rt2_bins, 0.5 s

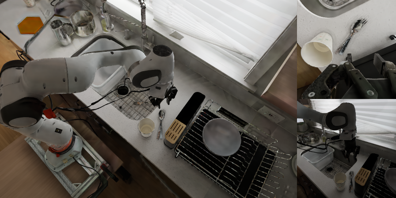R 464 -315 192, -6 -15 -99, 92 -40 0, 42. Camera 119 -528 1042, 33 30 -89, 67 -74 0

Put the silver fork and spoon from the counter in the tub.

0 128 139 103 117 128 58 126
